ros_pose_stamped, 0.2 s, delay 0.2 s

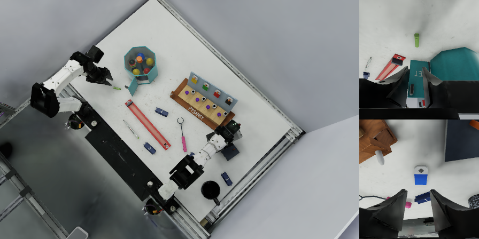R 366 -300 59, 4 -1 -100, -34 -94 -1, 44. L 208 308 103, 7 -12 -99, 84 55 -1, 27. Camera 116 -321 1487, 15 16 -98, 72 -70 0
right_pose: {position: {x: 0.3663, y: -0.3004, z: 0.0592}, orientation: {x: 0.984, y: -0.175, z: 0.023, w: 0.001}}
right_gripper: {position: 0.0436}
left_pose: {position: {x: 0.2078, y: 0.3075, z: 0.1030}, orientation: {x: 0.475, y: 0.877, z: -0.035, w: 0.058}}
left_gripper: {position: 0.0271}

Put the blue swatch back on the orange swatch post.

right_pose: {position: {x: 0.3562, y: -0.3000, z: 0.0562}, orientation: {x: 0.984, y: -0.179, z: -0.001, w: -0.003}}
right_gripper: {position: 0.0437}
left_pose: {position: {x: 0.2080, y: 0.3076, z: 0.1032}, orientation: {x: 0.475, y: 0.877, z: -0.034, w: 0.059}}
left_gripper: {position: 0.0268}
